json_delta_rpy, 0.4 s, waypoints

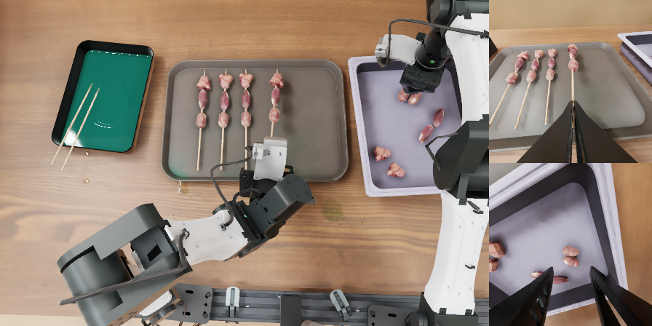R 497 -222 83, 4 0 -100, 97 -25 4, 52. L 300 63 71, 85 1 -53, 1 -100 1, 2. Camera 32 53 880, 29 7 -95, 11 -99 -4

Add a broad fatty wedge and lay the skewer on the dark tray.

{"right": {"position": {"x": -0.9, "y": -2.0, "z": -1.2}, "rotation": {"roll": 0.1, "pitch": -0.3, "yaw": -0.6}, "grip": 0.55}, "left": {"position": {"x": 8.5, "y": 4.7, "z": -26.4}, "rotation": {"roll": 0.6, "pitch": -2.7, "yaw": 5.4}, "grip": 0.00}}
